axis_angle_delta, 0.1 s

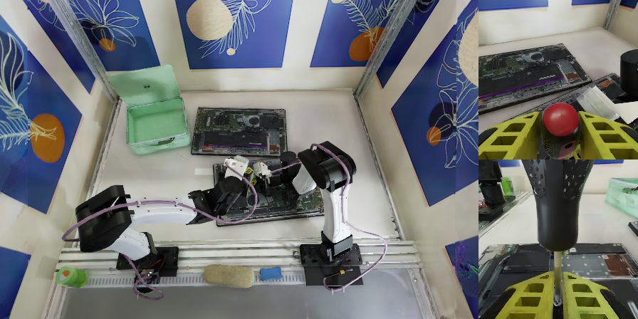R 251 -22 57, -7 99 -14, 100 7 -3, 5. L 256 -19 170, 85 -40 -35, -41 -91 4, 30. Camera -164 -9 951, 50 0 -86, -2 -100 -1

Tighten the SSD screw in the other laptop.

right position: -0.2 0.0 0.0; rotation: 0.14 -0.96 0.25 0.4; gripper: 0.2
left position: -0.4 -0.3 -0.4; rotation: 0.04 0.05 -1.00 15.9; gripper: 0.0
